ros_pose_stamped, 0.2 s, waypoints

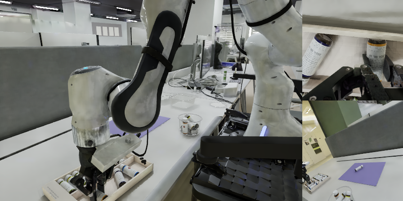R 374 467 18, 0 0 -100, 4 100 0, 24. Camera 20 758 417, 50 -82 -28, -85 -52 0
pose: {position: {x: 0.3735, y: 0.4672, z: 0.0179}, orientation: {x: -0.018, y: -1.000, z: -0.002, w: 0.002}}
gripper: {position: 0.0235}

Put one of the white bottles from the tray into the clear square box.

pose: {position: {x: 0.3732, y: 0.4666, z: 0.0375}, orientation: {x: -0.020, y: -1.000, z: 0.000, w: 0.000}}
gripper: {position: 0.0000}
